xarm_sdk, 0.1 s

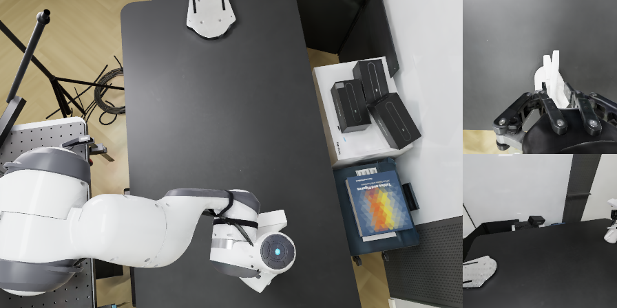R 644 -191 144, 0 1 -100, 100 1 0, 37. Camera 550 -195 1247, 5 28 -96, 99 -17 0
arm.set_servo_cartesian([644.4, -191.2, 143.5, 180.0, -0.3, 90.5])
arm.set_gripper_position(358)

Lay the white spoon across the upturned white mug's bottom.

arm.set_servo_cartesian([642.3, -191.6, 145.9, 180.0, -0.3, 90.2])
arm.set_gripper_position(356)
